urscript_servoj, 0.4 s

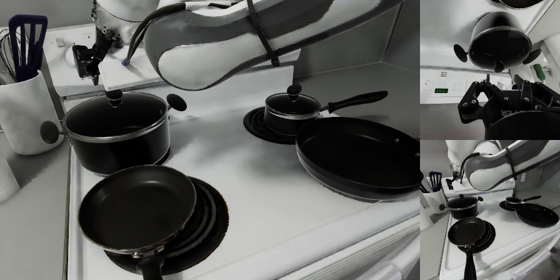R joints 37 41 -2 -67 -36 143 54, 752 486 211, 70 7 -71, -8 100 2, 72. Camera 201 574 390, 74 -41 -54, -49 -87 -2
servoj([0.6544, 0.7191, -0.0280, -1.1634, -0.6197, 2.5040, 0.9385])
rq_move(47)

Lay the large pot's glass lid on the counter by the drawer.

servoj([0.6692, 0.7526, -0.0429, -1.1058, -0.6422, 2.4688, 0.9638])
rq_move(46)
